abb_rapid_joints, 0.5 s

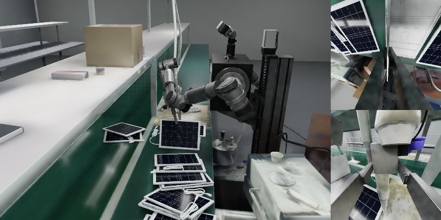R joints 44 -88 -71 -126 108 40 -98, 283 -277 184, 90 43 -8, 44 -90 1, 43. L joints -146 -128 152 -59 -56 129 -91, 260 20 145, -30 26 -92, -1 -96 -27, 4. Camera 122 1425 728, 13 -93 -34, -99 -14 0
T_ROB_R: MoveAbsJ [44.0,-88.3,-71.1,-125.6,107.6,40.0,-98.4], vmax, fine, tool0;
T_ROB_R: g_MoveTo 43.1;
T_ROB_L: MoveAbsJ [-146.0,-128.4,152.0,-58.5,-56.2,128.8,-90.6], vmax, fine, tool0;
T_ROB_L: g_MoveTo 3.5;

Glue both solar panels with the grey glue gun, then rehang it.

T_ROB_R: MoveAbsJ [43.9,-88.3,-71.1,-125.7,107.6,40.0,-98.3], vmax, fine, tool0;
T_ROB_R: g_MoveTo 0.0;
T_ROB_L: MoveAbsJ [-145.9,-127.8,154.2,-59.8,-58.1,127.5,-92.5], vmax, fine, tool0;
T_ROB_L: g_MoveTo 31.5;
